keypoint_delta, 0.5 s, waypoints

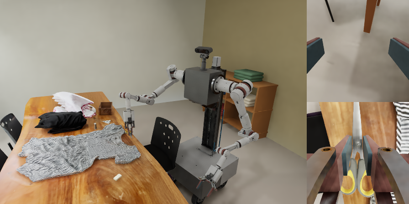R -189 810 1460, 5 98 -21, -96 -1 -29, 15. L 322 1023 1044, -60 65 -47, -62 -1 78, 78. Base. Camera 858, 0 34 94, 100 0 0

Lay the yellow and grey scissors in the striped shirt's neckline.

R501530499487499497516500505 L500500500 B500500500
